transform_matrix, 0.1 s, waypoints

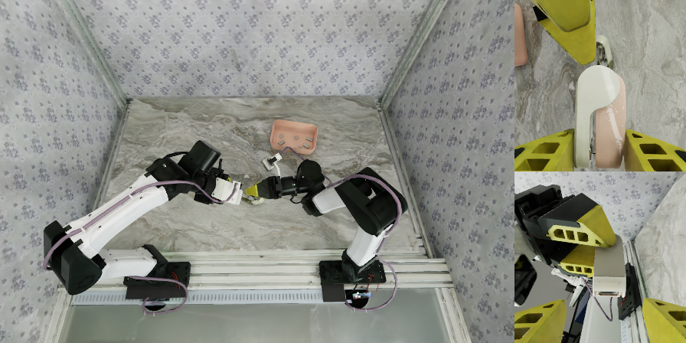R 202 12 186, -16 99 2, 44 9 -89, 55. L 205 88 193, 26 -42 -87, -88 27 -39, 30. Camera -172 -6 948, 50 0 -86, -1 -100 0
right matrix: 0.885 0.437 -0.162 0.202 0.134 0.094 0.986 0.012 0.447 -0.894 0.024 0.186; gripper: 0.055
left matrix: -0.398 -0.879 0.262 0.205 -0.869 0.269 -0.416 0.088 0.295 -0.393 -0.871 0.193; gripper: 0.030

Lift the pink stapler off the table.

right matrix: 0.894 0.431 -0.118 0.201 0.100 0.064 0.993 0.041 0.436 -0.900 0.014 0.185
left matrix: -0.393 -0.883 0.255 0.205 -0.869 0.266 -0.417 0.088 0.301 -0.386 -0.872 0.193; gripper: 0.026
